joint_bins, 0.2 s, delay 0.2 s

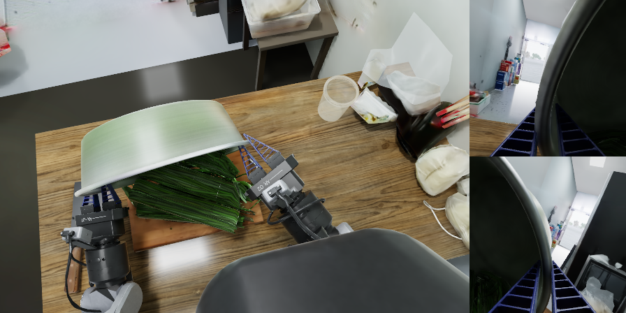R joints 14 -13 23 -113 18 -17 -90, 395 -57 292, 85 46 24, 36 -86 36, 17. L joints -2 32 -35 -72 -128 60 -85, 427 278 187, 95 -5 31, -12 -97 23, 23. Camera 142 20 922, 33 -8 -94, -23 -97 0

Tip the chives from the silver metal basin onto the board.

133 128 128 124 128 120 125 0 130 130 128 122 126 133 129 0
